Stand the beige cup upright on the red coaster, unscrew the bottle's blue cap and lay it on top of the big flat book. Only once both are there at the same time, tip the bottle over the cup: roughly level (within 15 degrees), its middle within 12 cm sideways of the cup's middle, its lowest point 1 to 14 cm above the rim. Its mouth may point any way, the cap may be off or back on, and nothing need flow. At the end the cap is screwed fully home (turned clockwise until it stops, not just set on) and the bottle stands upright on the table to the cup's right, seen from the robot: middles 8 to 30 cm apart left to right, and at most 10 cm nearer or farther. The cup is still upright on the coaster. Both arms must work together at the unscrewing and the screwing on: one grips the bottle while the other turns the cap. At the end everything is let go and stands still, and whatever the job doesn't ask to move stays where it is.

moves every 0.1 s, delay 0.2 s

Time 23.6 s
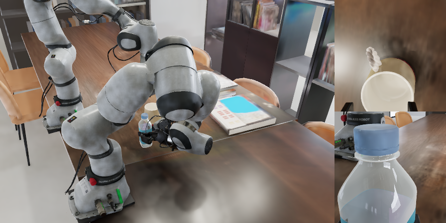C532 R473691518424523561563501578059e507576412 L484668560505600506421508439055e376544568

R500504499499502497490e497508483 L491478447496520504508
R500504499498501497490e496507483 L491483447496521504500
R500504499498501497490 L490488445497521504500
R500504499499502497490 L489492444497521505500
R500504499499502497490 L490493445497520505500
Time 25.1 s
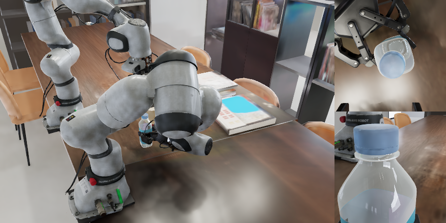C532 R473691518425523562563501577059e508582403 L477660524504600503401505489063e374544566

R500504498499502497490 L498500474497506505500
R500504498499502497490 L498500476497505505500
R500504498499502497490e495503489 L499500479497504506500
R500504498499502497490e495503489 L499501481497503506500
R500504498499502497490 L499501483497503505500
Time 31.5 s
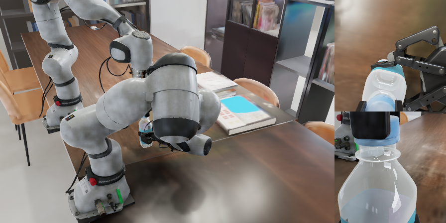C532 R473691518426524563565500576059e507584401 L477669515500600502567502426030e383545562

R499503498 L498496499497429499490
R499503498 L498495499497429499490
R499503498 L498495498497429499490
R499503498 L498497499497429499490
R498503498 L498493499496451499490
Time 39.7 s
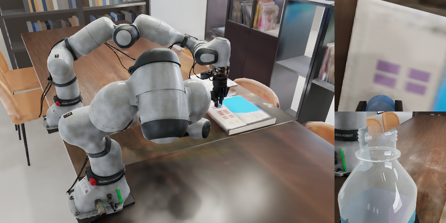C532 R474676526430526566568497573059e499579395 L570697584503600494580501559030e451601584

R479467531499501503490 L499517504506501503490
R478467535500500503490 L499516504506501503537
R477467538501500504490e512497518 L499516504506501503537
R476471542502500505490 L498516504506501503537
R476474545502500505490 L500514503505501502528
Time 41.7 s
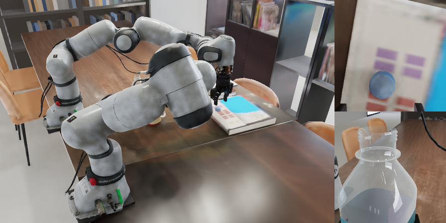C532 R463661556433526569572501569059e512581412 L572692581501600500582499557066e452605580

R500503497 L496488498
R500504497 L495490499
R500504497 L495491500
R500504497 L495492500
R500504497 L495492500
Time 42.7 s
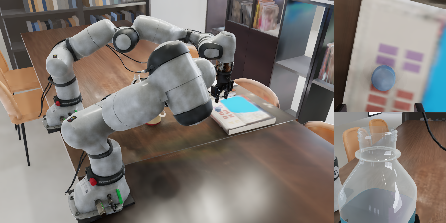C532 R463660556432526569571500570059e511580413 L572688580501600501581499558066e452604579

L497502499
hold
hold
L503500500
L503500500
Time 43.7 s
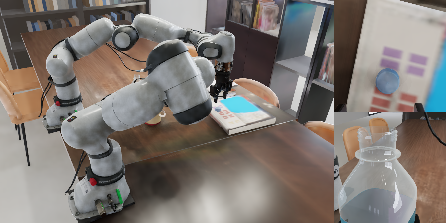C532 R463660556432526569571500570059e511579413 L571688580500600500581500559066e451602579

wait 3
R500499501488505513490
R500499501476510526490
R500501500465513536490
R502503500460514539490
R504506500457514540490 L500503501
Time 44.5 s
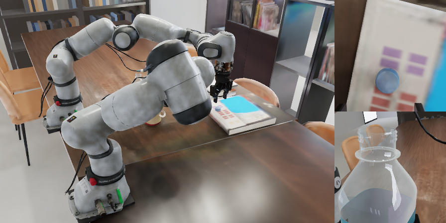C532 R462659556432523570574520565059e510578413 L571688580500600500581500559066e451602579

R506506501456514540490 L500505502
R506506501455514540490 L499512505
R506506502455514540490 L498519509
R506506502455514540490 L497524511
R507506502456514540490 L497527512
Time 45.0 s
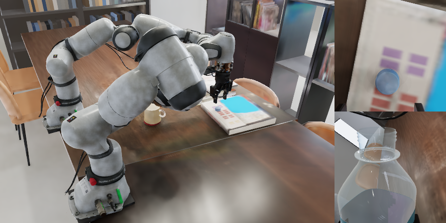C532 R461659555432522570552582524059e505571417 L570690580500600500581500559066e451602580

R507505503469510527490 L499525509
R507504503482505515490 L500524506
R507503504491502505490 L502521504
R507501505495501502490e491490513 L503520503
R507501505497501501490 L504516503
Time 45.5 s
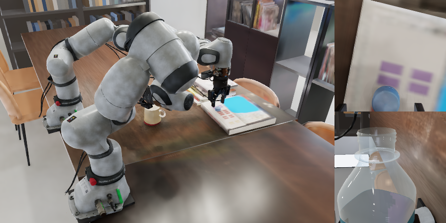C532 R461660555432524569515597481059e499563423 L569698583500600499581500559066e451603581

R506501505 L504514503
R506502504 L504510504
R504502503 L504507504
R501502502 L504505504
R499502502 L504505503
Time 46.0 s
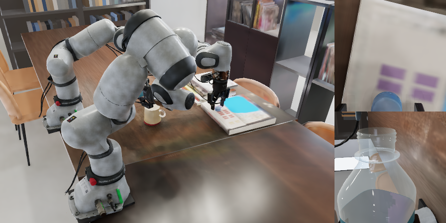C532 R463660555432525569514597479059e498562424 L568701583500600499581501559066e452604582

R498502501515493484490 L504505503501500500460
R499501501531488468490 L504505503501500500460
R500501500545483454490 L504504503501500500460
R501501499551481448490 L505503501500500499460
R500499499554480447490 L505501500500500499466
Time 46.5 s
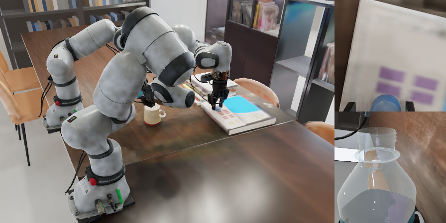C532 R462661556432527568538592501059e497562425 L568702584499600500581501559035e452604582

R499495500555479448490e534540468 L505500499500500499471
R497494500556479449490e536546464 L504500499500500500471
R496494499557479448490 L502500499500500500471
R500495497542485464490 L499492498500501500490
R504494496527492480490 L496484498
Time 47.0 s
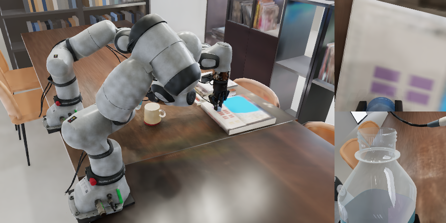C532 R464662556432530567573537557059e501566422 L570702584501600500581500559030e452606581

R514494493515497492490 L492470496500503501490
R524495489510499496490 L487457493500504501490
R526494489508500498490 L484456493501504502490
R532493486507500499490 L473456488501505503490
R537495483506500499490 L463459483501505503490
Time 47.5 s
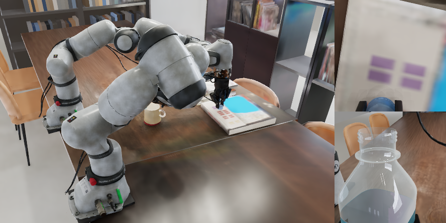C532 R467662555432529567571504570059e506571417 L572697582503600499583498556030e452604581

R528496486505499499490 L464472486500504504490
R531498484503499499490 L458474482500504504490
R533500482 L455475479500505503490
R537504480 L451475475500505502490
R541507479 L448472472500506502490
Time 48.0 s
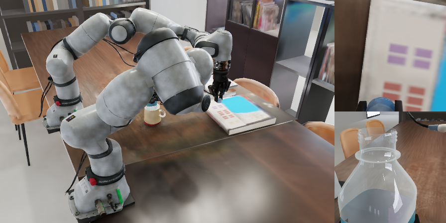C532 R479661551432525569572501570059e504572413 L567685577502600500585498552030e448592579

R538516480 L445470472500506502490
R534523481 L444470473501506501490
R528532484 L444470473501505501490
R523537488 L443472474501505501490
R520540491502498499490 L443473474501505501490
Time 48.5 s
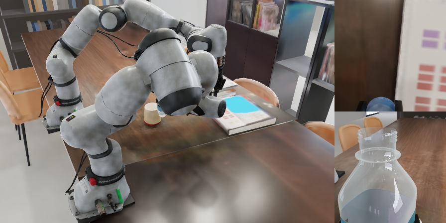C532 R495665545433526569572501569059e504572412 L557676567501600499589500546030e440578577

R518540494504498499490 L444473475501506501490
R517539495505498500490 L445474475502506500490
R515539496506498501490 L445474475502506500490
R510536498507498501490 L444478474502506500490
R505534499507499501490 L443481474502506500490
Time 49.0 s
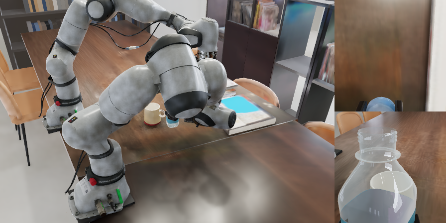C532 R505679540433530568572503569059e510577416 L545666556500600498591500541030e430566574

R498528502507499501490 L442488474502505500490
R493524502506498501490 L442493474502505500490
R491519503505498501490 L442496476502505500490
R490517503505498500490 L445498479502505500490
R490514503505498500490 L452498485502503499490
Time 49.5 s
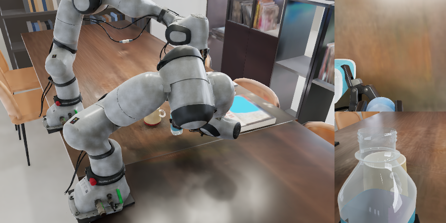C532 R509688539433528569572503569058e515584416 L532660543500600498594501534030e420558571

R490513502505498499490 L457499489502503499490
R490512502504498499490 L461499492502502499490
R490511501504499500490 L464499494
R489511501504499500490 L467500495
R489511501504499500490 L469500497502501499490
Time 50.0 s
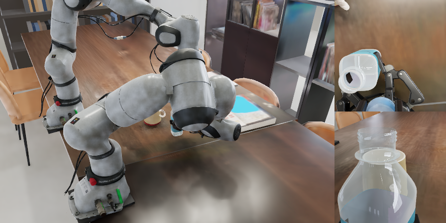C532 R510689539433528569572502569058e517587417 L522660535500600498596501530030e413554568

R490510502504499500490 L472500499
R492507503503500500490 L473500500
R495505503 L473499500502501500490
R498505501 L473499499
R500505499 L473499500
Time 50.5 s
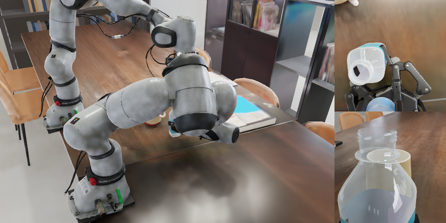C532 R507691540432525568571500571058e518590416 L519660532500600498596501528030e410553568

R501505498 L475500502
R501505498 L477500504
R501505498 L478500505
R501505498 L479500505
R501505498 L479500505
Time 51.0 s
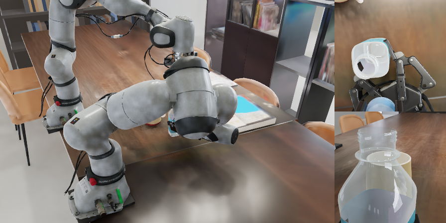C532 R507691540431524569571500571058e519591415 L517659531500600497596501527030e409552567

R501505498 L480500505
R501505498 L482502506
R501505498 L486504506
R501505498 L491506505
R501505498 L497506503
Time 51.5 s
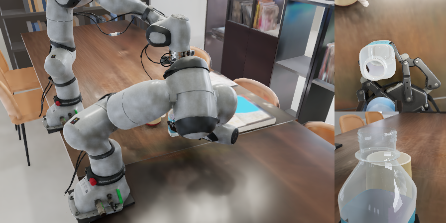C532 R507691540431524569571500571058e519591415 L513658531501600499596499526030e405550567

R501505498 L501505501
R501505498 L503502499
R501505498 L504501498
R501505498 L504501497
R501505498 L504501497
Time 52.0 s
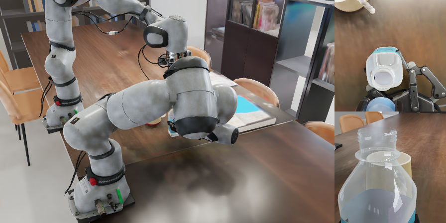C532 R507691540431524569571500571058e519591415 L511659533500600500596500527030e404550567

R501505498 L504501498
R501505498 L504501498
R501505498 L504501498
R501505498 L504501498
R501505498 L503501498
R501505498 L502501499
R501505498
R501505498
R501505498
R501505498
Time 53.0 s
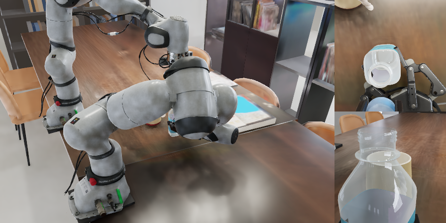C532 R507691540431524569571500571058e519591415 L512660532500600499596500528030e405550567

R501505498
R501505498
R501505498
R501505498
R501505498
R501505498 L497501505
R501505498 L495502508
R501505498 L492507515
R501505498 L489511521
R501505498 L490510520
R501505498 L491510518
R501505498 L493510514
R501505498 L494509511500502497490
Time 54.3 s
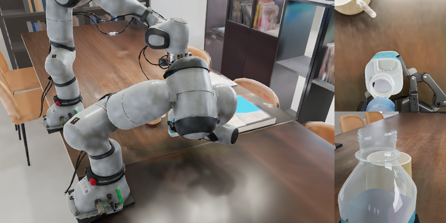C532 R507691540431524569571500571058e519591415 L511662535498600500596502529030e405550568

R501505498 L494508509500502497490
R501505498 L495505508500502497490
R501505498 L496502508500502498490
R501505498 L497500508500502498490
R501505498 L497500508500502498490
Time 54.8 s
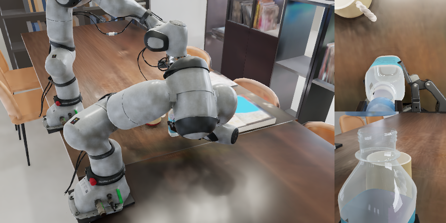C532 R507691540431524569571500571058e519591415 L510665536498600500596502529030e405550568

R501505498 L497501507500502498490
R501505498 L496501507
R501505498 L496503505
R501505498 L496504503
R501505498 L497506503
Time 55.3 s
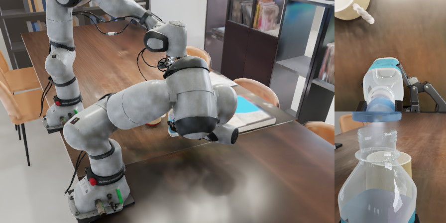C532 R507691540431524569571500571058e519591415 L510666537499600500596501528030e405550568

R501505498 L497507503
R501505498 L498506503
R501505498 L499507502
R501505498 L499508502
R501505498 L499508502
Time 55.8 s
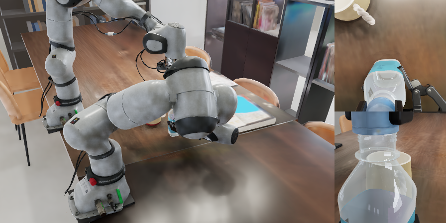C532 R507691540431524569571500571058e519591415 L509668538499600499596501528030e405550568

R501505498 L499508501
R501505498 L499507501
R501505498 L499507501
R501505498 L499507501
R501505498 L499507501
R501504498 L499507501
R501504498 L499507501
R501504498 L499507501
R501504498 L499507501
R501504498 L499507501
R501504498 L499507501
R501504498 L498507501
R501504498 L498507501
R501504498 L498507501
R501504498 L498507501501525500490
R501504498 L498508502501549500490
R501504498 L498508501501563500490
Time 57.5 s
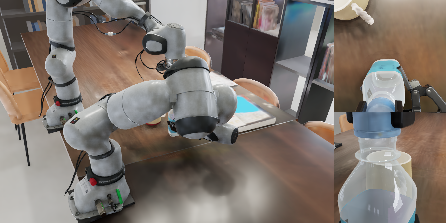C532 R507691540431524569571500571058e519591415 L509668538500600499597500526030e405550568

R501504498 L498508501501550500490
R501505498 L498507501501554500490
R502505498 L498506501501562500490
R502505498 L498506501502570501490
R502505498 L497506501502554501490
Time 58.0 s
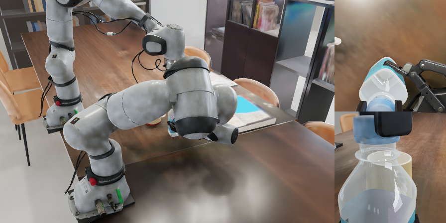C532 R506691540431524568570499571058e519591415 L510669538501600498591498459030e405550568

R502505497 L497506501502556501490
R502505497 L497506502502562501490
R502505497 L497506502502569501490
R503505497 L497506502502553501490
R503505497 L497507502503555501490
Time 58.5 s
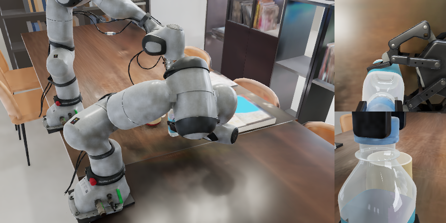C532 R506691540431524568570499571058e519591415 L510669537501600498534497406030e405550569

R503505497 L497507502503562501490
R503505497 L498506503503569501490
R503505497 L498505503502552501490
R504505496 L499504504502554501490
R504505496 L499503504502561500490
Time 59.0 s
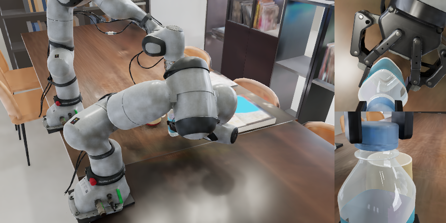C532 R506691541431524568570499571058e519591415 L509671537501600498450499413030e406550570

R504505496 L500503505502569500490
R504505496 L500503505502552500490
R504505496 L500504506503555500490
R503505496 L499504506503563501490
R503505496 L499504506503570501490
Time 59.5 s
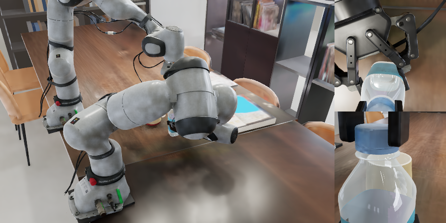C532 R506691541431524568570499571058e519591415 L509671536501600498407500463030e406551570

R503505496 L500504506502554501490
R502505496 L499504506502533501490
R502504496 L500504506502517501490
R502504496 L500504505502509501490
R502504496 L500504505502506501490
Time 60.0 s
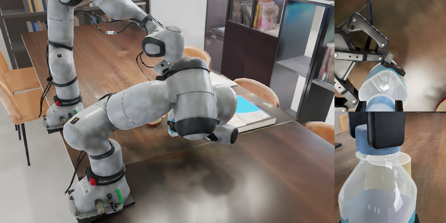C532 R506691541432524569571499571058e519591415 L509671537501600498403501525030e406551571

R502504496 L500504505502505501490
R502504496 L500504505502504501490
R502504496 L500504505
R502504496 L500503505
R502504496 L500503504
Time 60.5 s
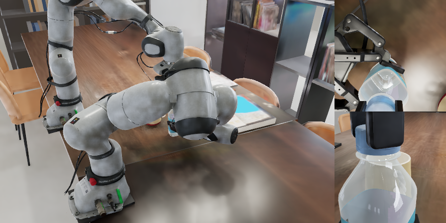C532 R506691541432524569571499571058e519591415 L509671537501600500405501531030e406551571

R502504496 L500503504
R502504496 L500503504
R502504496 L499503504
R502504496 L499503504
R502504496499501499531 L499503504500499502536
R502504496499501499531 L499503504500499502536
R502504496499501499531 L499503504500499502536
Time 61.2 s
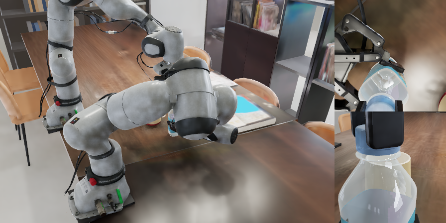C532 R506691541432524569571499571058e519591415 L509671537501600500405501532030e406551572

R500501496499500500524 L500502502500498501528
R496494499501499502512 L503498497499497500515
R495492501 L503495494
R495492501 L504493494
R496492501 L504493494
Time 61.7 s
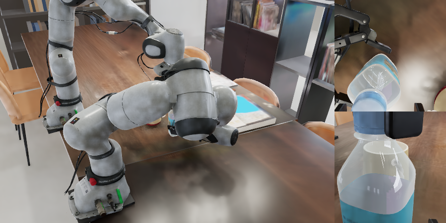C532 R508694539433527570572500569089e519592415 L508674539499600501406498533066e408551572

R498492501 L503494494
R499494501 L501496495
R501495500 L499498497
R502497500 L498499499
R502498500 L498499500
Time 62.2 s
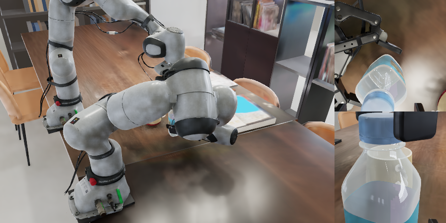C532 R506693540432526569571500570089e519592415 L509672538500600500405500532066e408551572

R502499500 L498499501
L498499501
R504499498 L498493501
R507498495 L499488500
R514496487 L499473501
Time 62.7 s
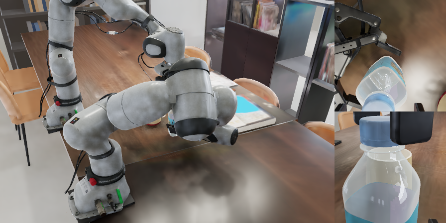C532 R507692539432525569571499570089e518591414 L509672538500600500405500531066e407551572

R521494480 L498460501
R525490475 L496450504
R526489473 L494447507501503499500
R522490475497498498500 L493452508501503499500
R520483476497498498500 L491455513501503499500
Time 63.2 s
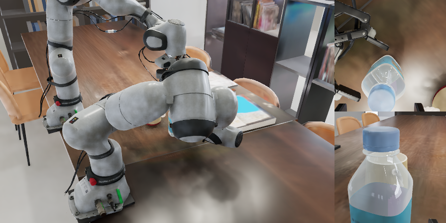C532 R513688534433522571573499569089e516590411 L509660537499600500404499529066e402549570

R519476476496497498500 L491456517
R516475480496497498500 L493464518
R514478483495498498500 L495471517
R508488488495498499500 L497484512
R504496493495498499500 L498493509
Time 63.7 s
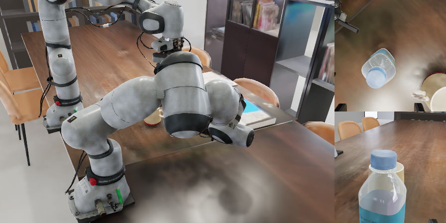C532 R519680528433522571572497569089e512585408 L506645540500600500404499529066e394547567

R501501496495498500500 L499499507
R501503498496499500500 L500501506
R501503498496499500500 L500500506
R501504498496499500500 L500501506
R501504498496499500500 L500500506
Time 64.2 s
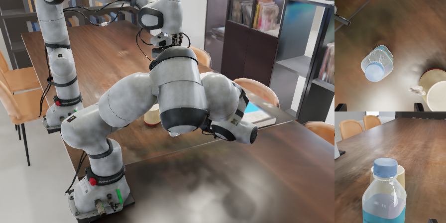C532 R521677526433523570572497569089e510582408 L506642541500600501405500530066e392546567

R501503498497499499500 L499500504
R501502499
R501502500
L498500498
hold
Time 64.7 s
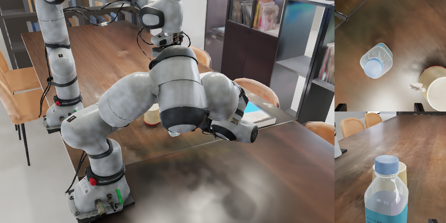C532 R521678525432525569572500570089e510581408 L506642543500600500405500531066e392546567

R501501502
R500501502
L499500502
hold
hold
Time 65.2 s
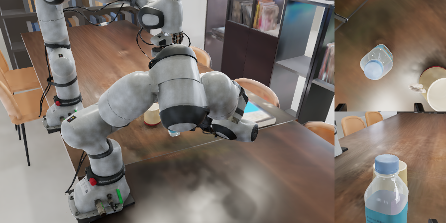C532 R521678525432526569571500570089e510581408 L506642542500600500405500532066e392546567

hold
hold
hold
hold
hold
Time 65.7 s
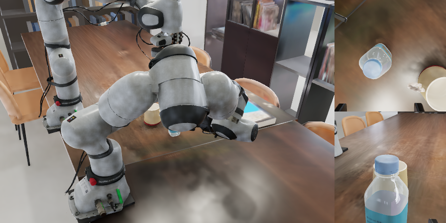C532 R521678525432526569571500570089e510581409 L506642542500600500405499532066e391546567

hold
hold
hold
hold
hold
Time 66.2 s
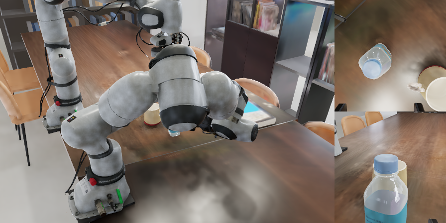C532 R521678525432526569571500570089e510581409 L505642542500600500405499532066e391546567

hold
hold
hold
hold
hold
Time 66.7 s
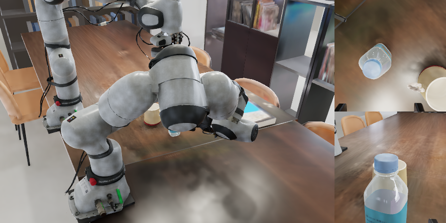C532 R521678525432526569571500570089e510581408 L505642542500600500405499532066e391546567

done
